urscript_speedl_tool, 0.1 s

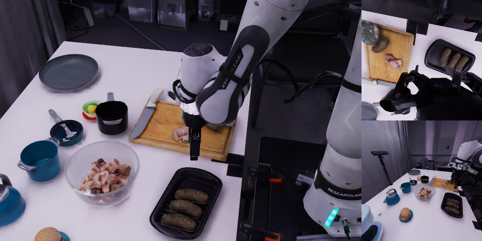R 37 837 826, -1 100 2, -1 2 -100, 88. Camera 970, 0 66 75, 100 0 0

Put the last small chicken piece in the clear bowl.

speedl(in_tool([-0.004, -0.122, -0.032, 0.01, -0.04, -0.45]), a=5)
rq_move(0)
